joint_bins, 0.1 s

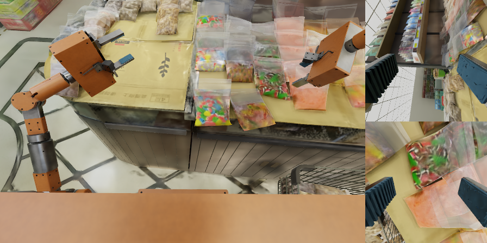R joints 41 94 -99 -92 46 -24 74, 530 -411 148, 37 13 -92, 85 -44 28, 78. L joints -102 -91 87 -122 113 -62 -47, 512 174 263, 62 -78 10, 6 -8 -99, 73. Torso joints 100. Base. Camera 63 0 575, 53 0 -85, 1 -100 0

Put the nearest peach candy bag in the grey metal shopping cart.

119 128 121 141 117 111 128 225 128 128 128 128 128 128 128 207 128 128 128 128
